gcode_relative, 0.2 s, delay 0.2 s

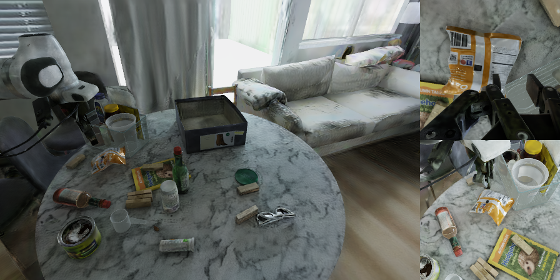R 485 188 130, 11 0 -99, 31 95 4, 37. Camera 219 -506 562, 67 47 -57, 57 -82 1

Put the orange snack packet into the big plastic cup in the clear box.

G91 G1 X3.6 Y-9.3 Z-0.1 A-0.7 B1.8 C-3.0 S88.0
